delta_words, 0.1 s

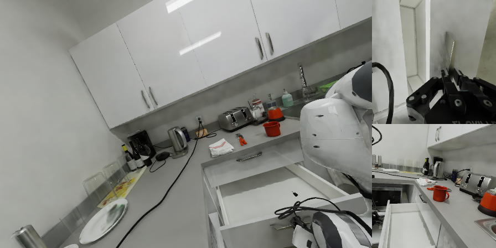R 254 687 443, 9 52 85, -2 86 -52, 14. Camera 413, -6 14 99, 93 38 0

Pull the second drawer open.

R left 2 up 1 near 30 tipnear 1 tipleft 2 close 14
